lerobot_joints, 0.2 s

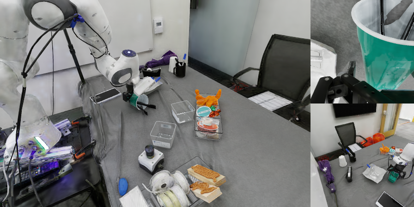R joints -38 37 42 -138 -21 169 -99, 487 148 44, 5 34 -94, -90 -39 -19, 84. Camera 257 -727 611, 32 76 -57, 90 -44 -7
{"j1.pos": -38.2, "j2.pos": 36.8, "j3.pos": 42.1, "j4.pos": -138.3, "j5.pos": -20.8, "j6.pos": 169.0, "j7.pos": -99.0, "grip.pos": 100}

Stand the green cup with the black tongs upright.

{"j1.pos": -36.9, "j2.pos": 36.8, "j3.pos": 41.0, "j4.pos": -138.1, "j5.pos": -22.1, "j6.pos": 169.3, "j7.pos": -97.4, "grip.pos": 100}
